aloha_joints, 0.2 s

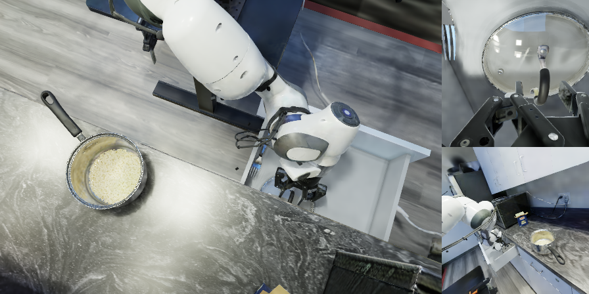R joints 10 72 40 -93 -104 134 113, 504 453 -111, 43 -2 -90, 5 100 0, 51. Camera 653 296 823, -23 -8 -97, -34 94 0
[0.167, 1.256, 0.691, -1.626, -1.816, 2.331, 1.968, 0.58]

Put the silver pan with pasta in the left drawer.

[0.116, 1.108, 0.752, -1.798, -1.767, 2.295, 2.001, 0.57]
